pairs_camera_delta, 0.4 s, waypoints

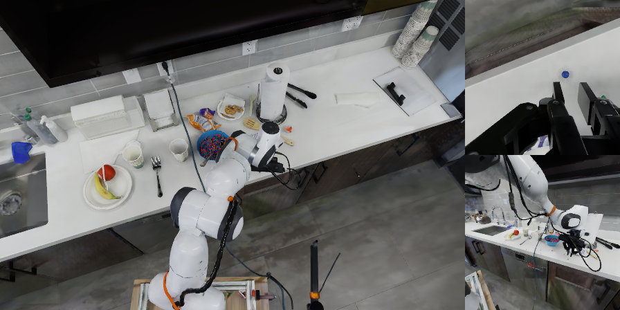R 139 58 1448, -1 48 88, -100 -7 2, 21. Camera 1360, 0 -47 -88

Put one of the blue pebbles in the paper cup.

position x=-3 y=+22 z=+31 rotation rx=+0.9 ry=+4.0 rz=+5.8 grip=+1
